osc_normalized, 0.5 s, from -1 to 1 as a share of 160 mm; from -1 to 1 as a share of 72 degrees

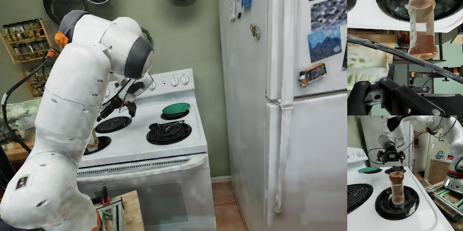R 555 -51 149, 16 87 -47, -98 19 2, 88. Camera -426 -208 466, 90 -22 -38, -30 -94 -16

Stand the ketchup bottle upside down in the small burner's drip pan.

[0.000, 0.000, 0.000, 0.000, 0.000, 0.000, -0.99]
